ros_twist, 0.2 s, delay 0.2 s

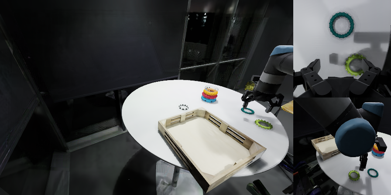R 446 -177 67, 0 0 -100, -82 -58 0, 85. Camera 292 558 430, 76 -43 -49, -50 -87 -2

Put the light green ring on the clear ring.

twist: {linear: {x: 0.004, y: -0.003, z: 0.001}, angular: {x: 0.00, y: 0.00, z: 0.00}}
gripper: {position: 0.085}
